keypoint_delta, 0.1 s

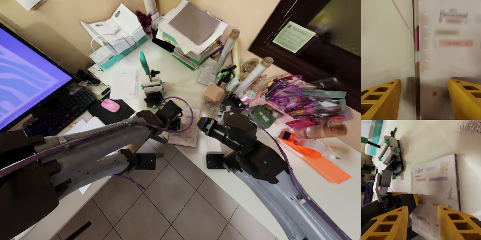R 98 441 125, -51 61 60, 71 69 -10, 32. L -49 537 150, 18 94 30, 98 -14 -14, 56. Camera 561, 0 96 29, 100 0 0

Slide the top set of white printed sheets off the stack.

R500500500503503500497497500 L501506501499500499509500501
